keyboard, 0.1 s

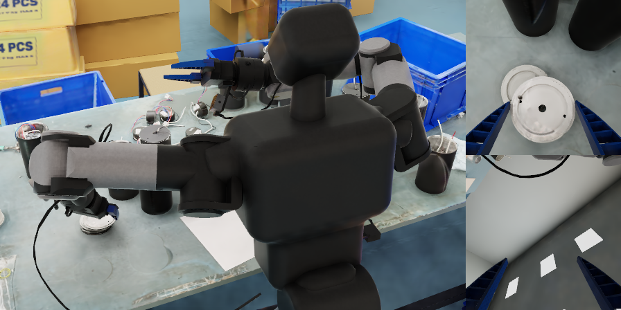R -153 707 1309, -96 -16 -25, 29 -66 -70, 102. L -372 1099 1192, 15 88 45, 96 -3 -27, 93. Camera 1163, 0 60 80, 100 0 0

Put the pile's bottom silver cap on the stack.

L> a1 f1 s1 x10
